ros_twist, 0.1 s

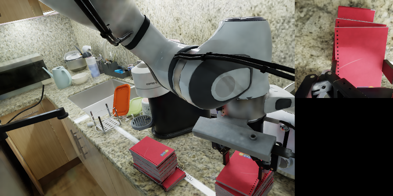R 635 -154 101, 1 0 -100, -14 99 0, 76. Camera 302 -333 498, 48 76 -43, 77 -60 -20

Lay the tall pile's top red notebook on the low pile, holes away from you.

twist: {linear: {x: -0.034, y: 0.090, z: 0.034}, angular: {x: -0.03, y: 0.00, z: 0.67}}
gripper: {position: 0.036}
